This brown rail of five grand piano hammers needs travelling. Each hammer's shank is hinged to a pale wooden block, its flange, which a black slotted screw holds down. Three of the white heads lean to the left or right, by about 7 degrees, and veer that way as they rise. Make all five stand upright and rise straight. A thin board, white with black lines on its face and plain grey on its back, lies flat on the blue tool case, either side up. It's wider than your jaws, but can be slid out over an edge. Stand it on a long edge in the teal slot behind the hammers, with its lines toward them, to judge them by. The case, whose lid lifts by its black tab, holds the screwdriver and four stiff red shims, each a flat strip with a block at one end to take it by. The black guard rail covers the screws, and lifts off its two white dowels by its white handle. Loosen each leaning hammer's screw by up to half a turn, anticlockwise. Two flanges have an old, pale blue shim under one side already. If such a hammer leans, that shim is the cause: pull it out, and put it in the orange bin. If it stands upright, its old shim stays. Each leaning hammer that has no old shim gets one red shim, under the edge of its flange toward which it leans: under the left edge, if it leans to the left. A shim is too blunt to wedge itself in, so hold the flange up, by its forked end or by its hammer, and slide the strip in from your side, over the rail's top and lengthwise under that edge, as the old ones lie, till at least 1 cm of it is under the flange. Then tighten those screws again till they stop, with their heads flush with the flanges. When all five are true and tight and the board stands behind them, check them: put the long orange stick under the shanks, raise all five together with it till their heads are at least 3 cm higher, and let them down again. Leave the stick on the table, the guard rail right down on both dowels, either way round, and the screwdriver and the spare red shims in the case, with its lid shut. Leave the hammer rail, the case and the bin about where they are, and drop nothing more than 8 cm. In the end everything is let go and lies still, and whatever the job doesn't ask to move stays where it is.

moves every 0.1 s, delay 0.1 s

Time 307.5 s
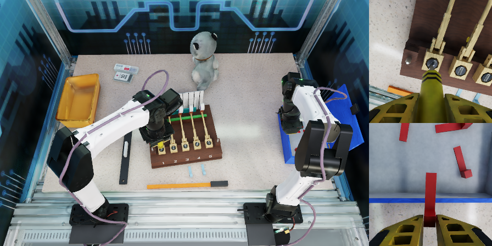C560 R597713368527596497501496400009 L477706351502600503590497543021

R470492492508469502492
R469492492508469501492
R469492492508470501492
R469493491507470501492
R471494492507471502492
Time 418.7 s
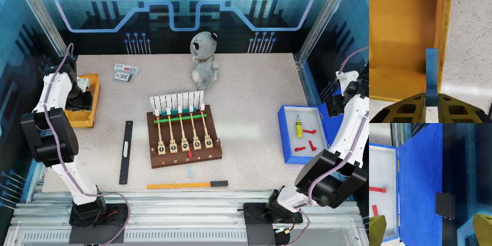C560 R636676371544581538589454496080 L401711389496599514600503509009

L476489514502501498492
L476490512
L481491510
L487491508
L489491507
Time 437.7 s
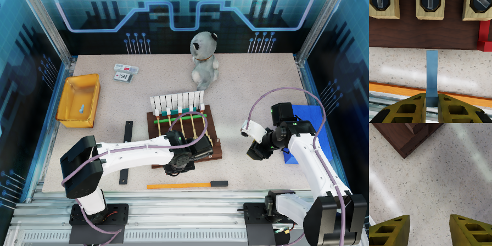C560 R559711347466592520552500585034 L491717333495598520598501518009

R482507480501488502500 L471483510501504500492
R482507480501487502500 L471483511500505500492
R479508479501486502500 L469484514500505499492
R475509476501484502500 L462483517500504499492
R475509477501484502500 L460482519501505499492
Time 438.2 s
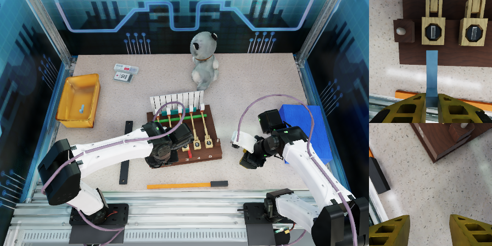C560 R551714340463592512535501594034 L478713338495598519598501518009

R475508479502485503500 L463483519500506499492
R475509480502485503500 L462486520500507500492
R474509479502486504500 L462488521499507499492
R474509480502486504500 L463489522500508499492
R474508481501487504500 L466489522500509499492
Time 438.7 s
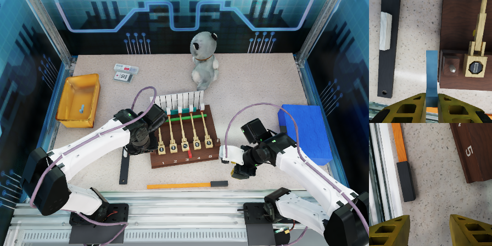C560 R541717330460592503511501599034 L461709347495598518598501520009

R478506485501490504500 L467490524500509498492
R482506488501493503500 L468491525500510498492
R486507489500495503500 L468490528501509497492
R491507492499497502500 L482490521502509498492
R495506496 L484490525503509497492
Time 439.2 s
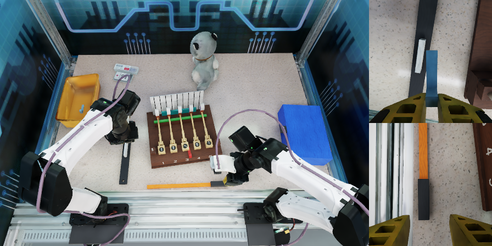C560 R534718325458591499496499600034 L445709355495599514598502519009

R497505498 L482490531504509497492
R497504497 L475490538504507497492
R497504497 L471490541505507498492
R498504497 L472490542506509498492
R498503497 L471490543506509497492
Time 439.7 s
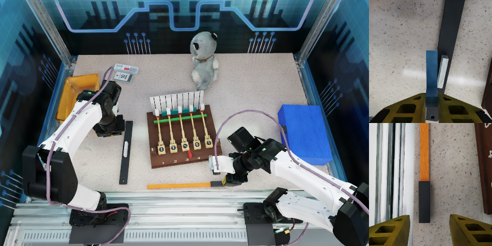C560 R533719325458591498495500600034 L434710362497599510599502516009

R499502498 L481489535507508498492
L481489536507508498492
L477489537507508498492
L471490542507507498492
L465491542506506499492
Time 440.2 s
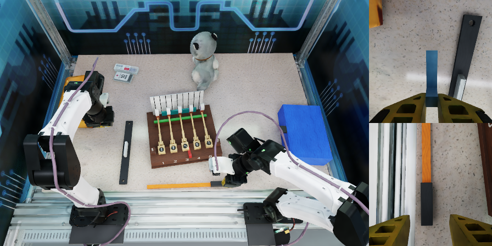C560 R533720324457590497496501600034 L423710371499599511599500512009

L466491541506507499492
L466490541506507500492
L464491538506506500492
L463491536505506500492
L463492534504506500492
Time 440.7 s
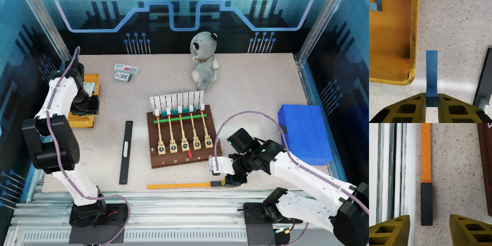C560 R533720324457590498496501600034 L408710384499599513599500511009

L473492526503506500492
L476493523503506500492
L479493520502506500492
L477492521502505500492
L478493519502504500492
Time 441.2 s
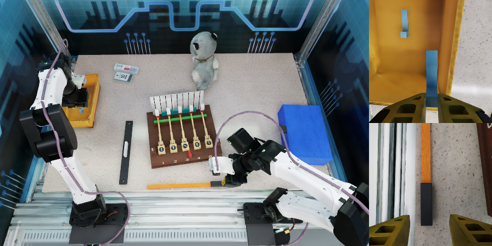C560 R533720324457590498496500600034 L398710392498599513600501508009

L483494515502504499492
L486494513502503499492
L488494512502503499492
L489495512502503499492
L489495511503503499492
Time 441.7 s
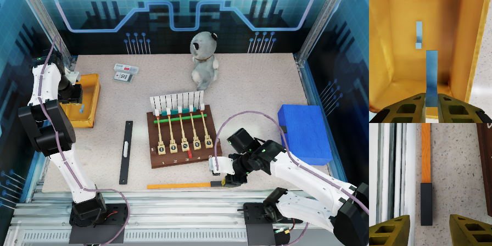C560 R533720324457590498496500600034 L392709395498599513600501507009

L489495511503503499492
L489495512503503500492
L491494512503502500492
L494495510503502500492
L495495507502502499492
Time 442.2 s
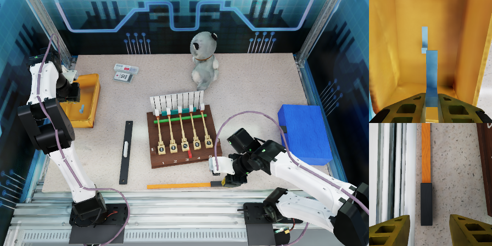C560 R533720324457590498496500600034 L389709397498599513600501506009

L495495507502502499492
L495495507503502499492
L495496507503502500492
L496496506
L498497506
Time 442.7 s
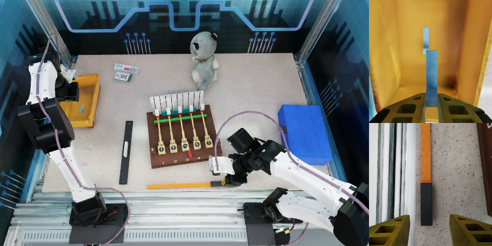C560 R533720324457590498496500600034 L389709398499599514600501505009

L499498504
hold
hold
hold
R496505499 L501506504
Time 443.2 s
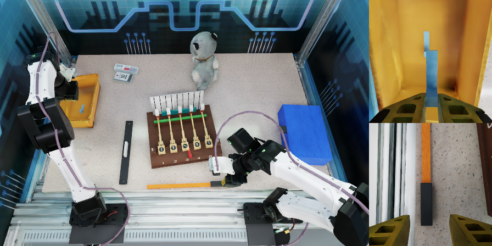C560 R533720324457590498496501600034 L388708399499599515600500504009

R492511498 L503512507
R488518497 L504522513500501500492
R485522500 L506530518
R487524505502502500500 L505537515
R490523509503503501500 L506538512
R492515512504504501500 L506527507
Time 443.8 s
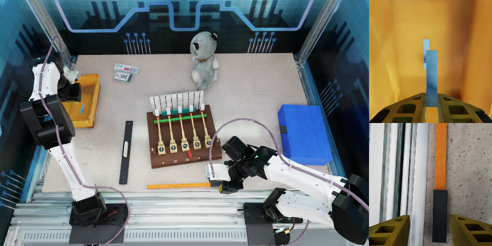C560 R531727320458590493492504600034 L388715402500599514600500503009

R493512511504503501500 L504525506
R493509511504503501500 L504523506
R495510509503502500500 L504526503
R497509508503502500500 L505522502
R497508507503502500500 L505519502
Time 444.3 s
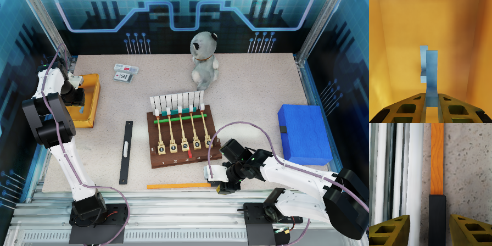C560 R529732321457590495494503600034 L388725403500599514600500503009

R498508507503502500500 L505517502
R498509507503502499500 L505516502
R498509507502502499500 L505517500
R498507507502502499500 L506515500
R498508507502502499500 L506512499
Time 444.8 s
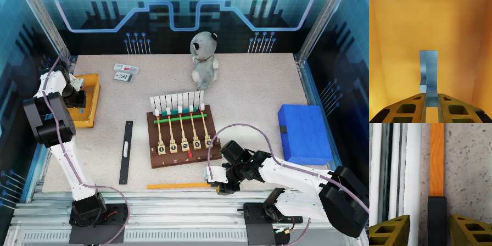C560 R529735321456590495494503600034 L388729403499599515600500503009

R498509507503502499500 L506509499
R498509506502502499500 L506508499
R498506506502502499500 L506508498
R497503507503502500500 L506508498
R498503506503502500500 L505507498
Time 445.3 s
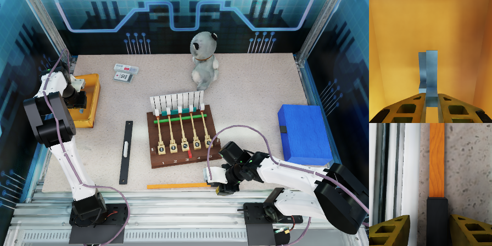C560 R529737321456590495494502600034 L388730403499599515600500502009

R499503505 L503503500
R499502505
R498501505
R499501504
R500501502
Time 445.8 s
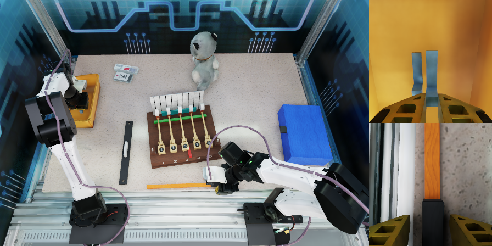C560 R529737322456590497495500600034 L389731403499599515600500503009

hold
hold
hold
hold
R500500500499499500466 L499500499500501500516
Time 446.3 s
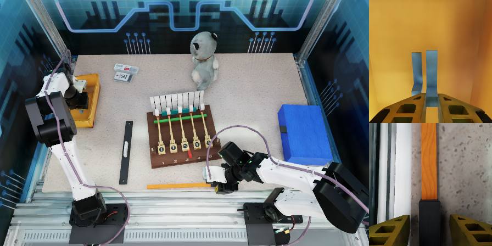C560 R529737323456590498496500600034 L389731403500599515600500503009

R500500500499499500466 L500500499500501500516
R500500500499499500484 L500500499500501500513
R500500499499499500484
R500500499499499500484
hold
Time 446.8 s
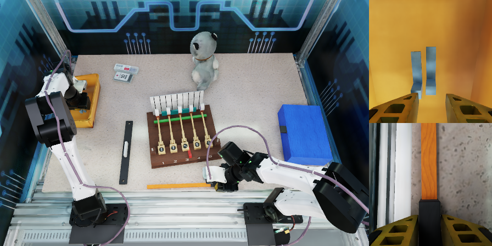C560 R529737323456590498496500600018 L389732403500599515600500503024

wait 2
L498492500
L498484500
R499495499 L497470500
R499489499 L496455501
R499487499 L496449502
R499475500 L501445495
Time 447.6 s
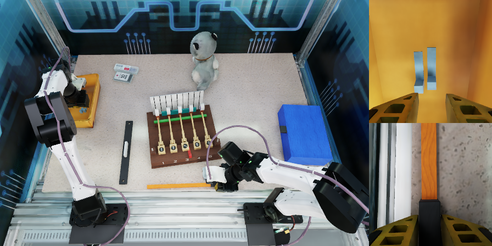C560 R529737323457590498496500600018 L389727405499599515600500502024

R499466500 L505444486
R499460502 L516453474498500500500
R501461502 L526459468
R504468499 L529466465
R512475505499500500490 L534476465501500502500
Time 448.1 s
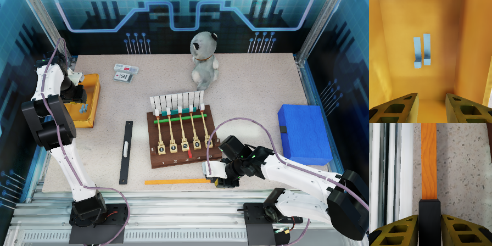C560 R528727324456590499496500600018 L393716399500599513600500501024

R518478512 L533483468
R521478517500500502490 L531486470502498502500
R513480510500497503490 L520484482504497502500
R513481510500495504490 L520483485505496502519
R516481514500495504490 L523486482505496502518
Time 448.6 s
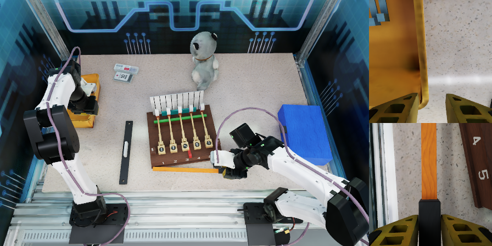C560 R535722331458591502503499600018 L406715386501600508600499498028

R520480519500496504490 L528488476504496502510
R522479520500495504490 L531488475504496501500
R523479520501493504490 L530489477505495501500
R524480519501493503490 L529491478505495501500
R525480518501492502490 L529492478504495501500
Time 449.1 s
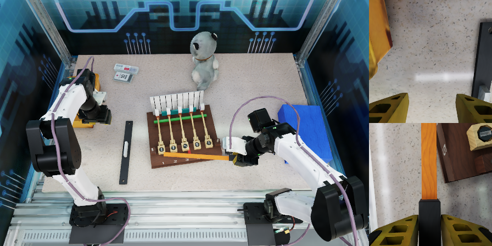C560 R546717342458590505507498600018 L419716375500600507600500497042

R526479518501492502490 L528492478504495500500
R527479518501493502490 L528493477504495500500
R518482511501493502490 L520492483504495500500
R518483510500493501490 L521492484504495501500
R521483512500493501490 L522493482504494501500
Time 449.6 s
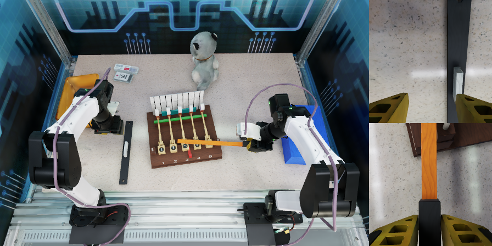C560 R558713353460591508506494600018 L431717366500600506600500497042

R527483518500494500490 L527495477503495501500
R530483520501494499490 L522493481503495500500
R529484519500494497490 L515492487504494500500
R528485517499494496490 L509492491504494500500
R529487517499494495490 L504492494504495500500
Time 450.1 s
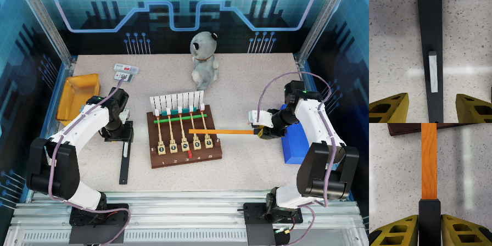C560 R569708365462592510503490599018 L440719358500600505600500497042

R530489517498494495490 L501491499504496500500
R532489518497494494490 L499491501504496500500
R531493520496493493490 L499491501504497500500
R529496520495492493490 L499491501504497500500
R525498516494493493490 L499490501504497500500
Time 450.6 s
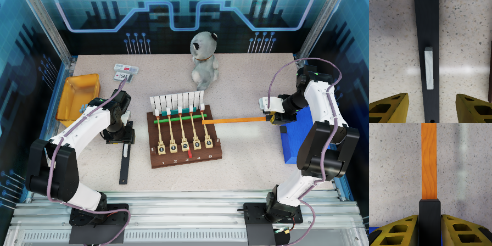C560 R580705377469594512499488599018 L441719357500600505600500499042

R516498505494494495490 L499492501504498500500
R510501501493494496490 L499495500
R507504500492494496490 L499498500
R506506504492494496490
R505506503492494496490
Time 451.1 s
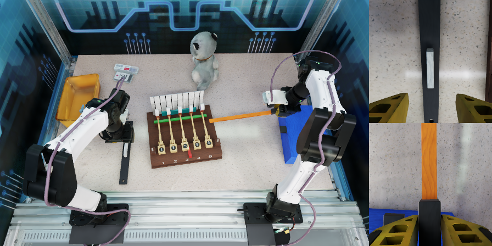C560 R588707386477597508493490599018 L441716358500600509600500501042

R502504500493494497490
R500500496494495498490
R499500494494496498490
R499500495494496498490
R499501497493495498490
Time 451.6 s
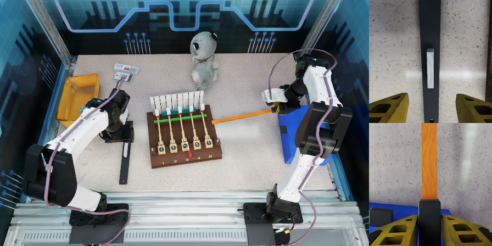C560 R590710390481598505490493599018 L441716358500600509600500501042

R499503498493495498490
R499502496493495499490
R498500492493496499490
R498498490494497500490
R497497490495497500490
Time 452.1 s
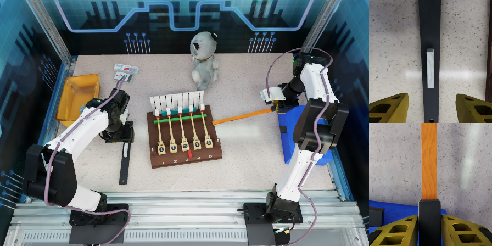C560 R590712392483599502488496599018 L441716358500600509600500501042

R497497490495497501490
R497497490495497501490
R498497491495497501490
R498498492496498500490
R499500494497499500490
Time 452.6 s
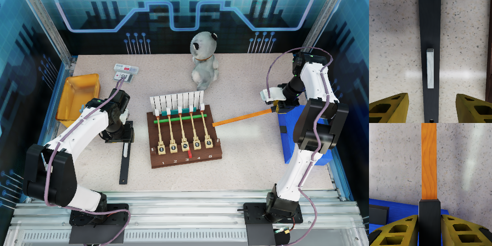C560 R590711391483599499486498599018 L441716358500600509600500501042

R499501496
hold
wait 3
R496506500500500501490 L500508499497499500500
R492511499500500503490 L499517498495499500500
R483517498499500505490 L499530498492499500500
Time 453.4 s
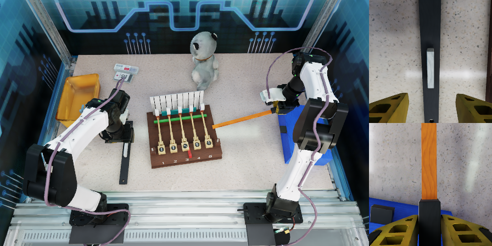C560 R589711389483599497485501599018 L441717357499600509600501501042

R475522498500501506490 L499540499490498500500
R465523500501501509490 L501539503493499499500
R458522502503503511490 L502535506497499498500
R467513505504504510490 L503522508501499497500
R466512507505505511490 L503518509502499497500
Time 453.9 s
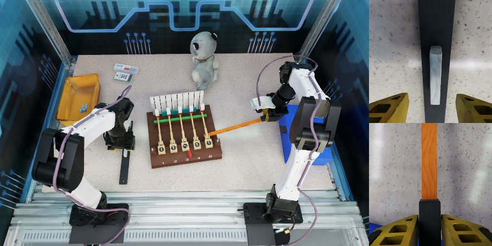C560 R579720385478597489480506598018 L440730354496600497600504502042

R464512508505506512490 L503516508502499497500
R468511506504505511490 L503514506501499497500
R463510506504505511490 L503511504
R460510507504505512490 L503506505
R468508506503505510490 L503505504
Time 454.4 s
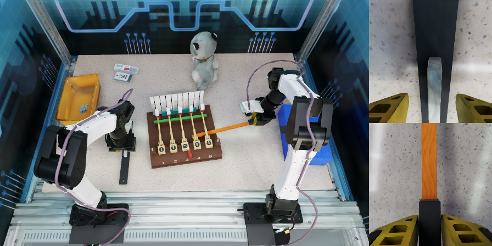C560 R568726384469595490481504598018 L440734356497600499600503502042

R463506506503505510490 L502505503
R460506506503506509490 L502505502
R462506504502505509490 L502504502
R458504503502505509490 L502502501
R456502505502506508490
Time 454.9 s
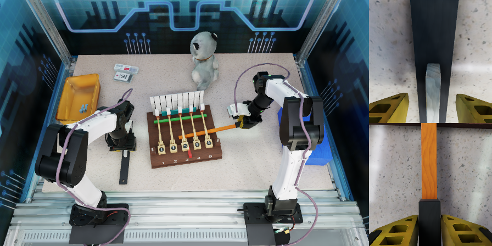C560 R555730384464593490480503598018 L440735356498600499600502503042

R465502505502506507490
R460500504502505507490
R459499503501506506490
R464499503501506506490
R465499502501505506490
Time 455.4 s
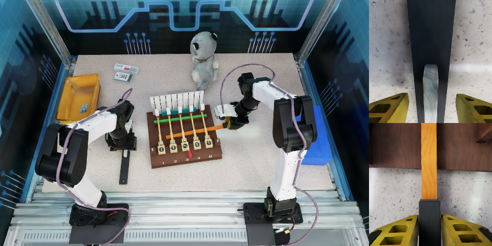C560 R542731383462592490480502598018 L441735356499600499600501503042

R470499504501506506490
R479499504501506505490
R485499504501505505490
R491496505501505505490
R493492505501504505490
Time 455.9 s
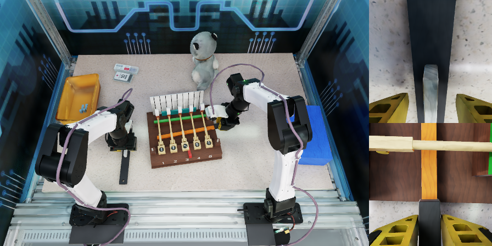C560 R534731382461592491481502598018 L441735356499600499600501503042

R493488505501504505490
R493484505501503505490
R493480505501503505490
R493477505502503505490
R493479505502503505490
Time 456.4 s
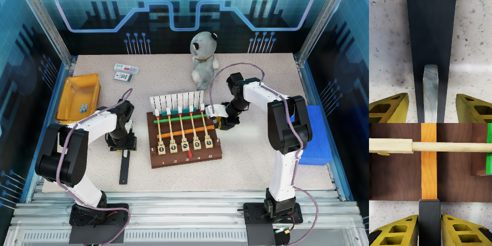C560 R534730382462592491482503598018 L441735356499600499600501503042

R493478504502503505490
R493476505502503506490
R493474506503503506490
R493473506503503506490
R493473505503503506490
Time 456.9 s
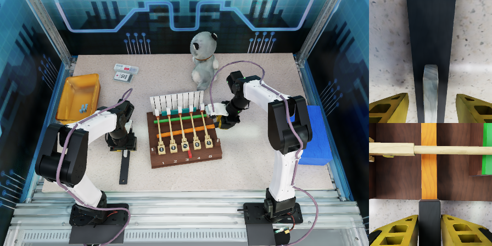C560 R535728382462592489482504598018 L441735356499600499600501503042

R493473505503503506490
R493475505504503506490
R493476506504503506490
R493477506504503506490
R493477506504503506490
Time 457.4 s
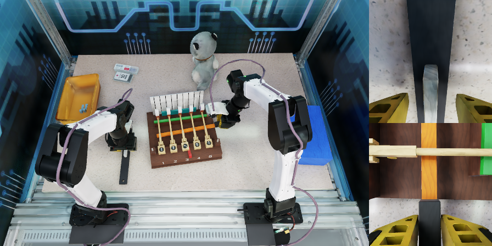C560 R535727382462592488482505598018 L441735356499600499600501503042

R493478506505503506490
R493478506505503506490
R493481506504503506490
R494487505503502505490
R494492504502502504490
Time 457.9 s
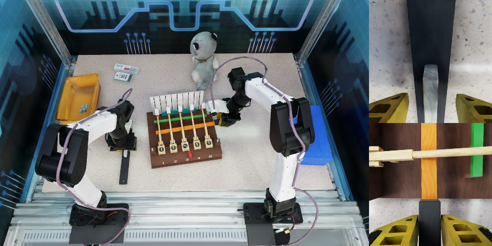C560 R534723382461591491483502599018 L441735356499600499600501503042

R495494504501501504490
R496495504502501503490
R497497504
R498499503
R500501503
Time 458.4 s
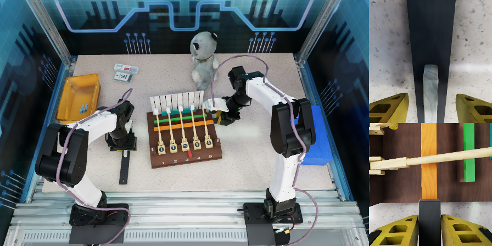C560 R533721383457590492485501599018 L441735356499600499600501503042

R501502502
R501503501
R501503500
R502503500
R502503499
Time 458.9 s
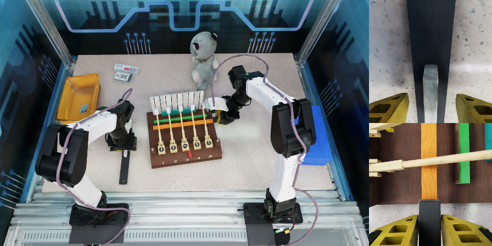C560 R532720384456590494485500599018 L441735356499600499600501503042

R502503499
R502503499
R502503499
R502502499
R502502499
R502503499
R502507498 L500500500500500500460
R502511498 L500500500500500500460
R502517498 L500500500500500500480
R503520497 L500500500500500500491
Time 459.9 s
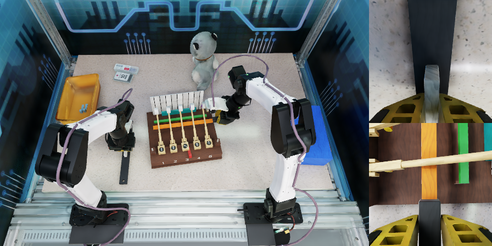C560 R532721384456590495485499599018 L441735356499600499600501503010

R503523496 L500500500500500500491
R504525495497499499490 L500500500500500500491
R506525496497499498490 L500492500
R508526496496499498490 L500485500
R523524497496499498490 L501475499500501500491
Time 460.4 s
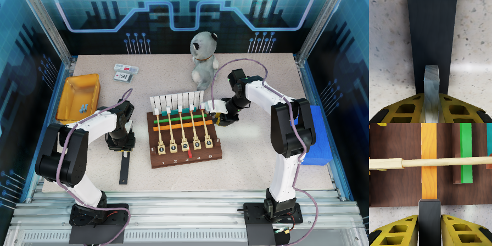C560 R532725384456590496485497599018 L440735356499600498600501503010

R537522498496499498490 L503466500501502500491
R539519498496499498490 L504466500502503499491
R541515495495498498490 L509465494503507499491
R540513491494497497490 L514466487502511499491
R536513488493496497490 L515470485502512499491
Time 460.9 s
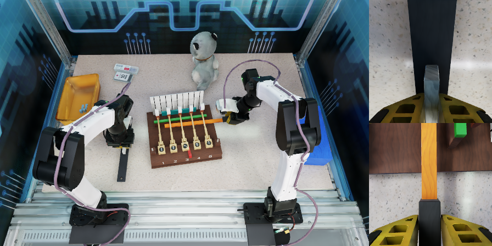C560 R544726388456590500488494599018 L441727356499600497600501500010

R539509489493497496490 L519469485503515498491
R542505490494496495490 L520469484503517498491
R540503491494496494490 L520470485503517498491
R542499492494496492490 L522471487502518498491
R542496491494496490490 L523472487502519498491
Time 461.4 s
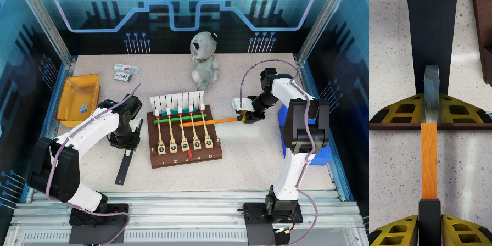C560 R559725389459591501488494599018 L448719350498600498598501480010

R535498490493496491490 L520476489502517498491
R536495489493497490490 L521477490502518498491
R538491489493497488490 L522478491502518498491
R535491489493497489490 L521479493502517498491
R538489491493497489490 L522482495501518498491
